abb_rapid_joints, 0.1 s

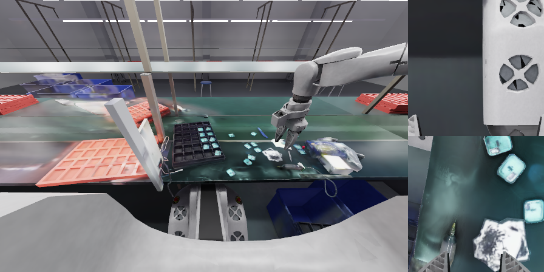R joints 49 -68 -144 -115 7 -25 74, 208 -377 161, 4 -14 -99, 97 26 0, 51. L joints 151 1 -9 -121 -1 33 -8, -176 288 -242, 37 0 -93, 0 -100 0, 118. Base. Camera -229 24 564, 78 0 -63, 0 -100 0
T_ROB_R: MoveAbsJ [49.5,-68.0,-144.3,-115.3,7.2,-25.0,74.3], vmax, fine, tool0;
T_ROB_R: g_MoveTo 51.2;
T_ROB_L: MoveAbsJ [151.0,0.9,-8.6,-121.1,-0.7,32.9,-8.2], vmax, fine, tool0;
T_ROB_L: g_MoveTo 118.4;
Set_base [0.0,0.0,0.0];

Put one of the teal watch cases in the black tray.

T_ROB_R: g_MoveTo 50.5;
Set_base [8.5,5.7,0.0];
